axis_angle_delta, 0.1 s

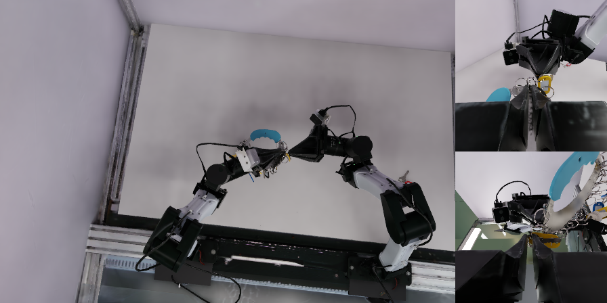R 309 16 217, 3 100 9, -13 9 -99, 3. L 299 64 217, 47 -86 19, -88 -48 2, 2. Camera 11 173 1369, 23 3 -97, 11 -99 0

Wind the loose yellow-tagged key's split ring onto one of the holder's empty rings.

right position: 0.0 -0.1 0.1; rotation: 0.67 0.49 -0.56 0.7; gripper: 0.0
left position: -0.1 -0.2 -0.1; rotation: 0.24 0.28 -0.93 0.4; gripper: 0.0
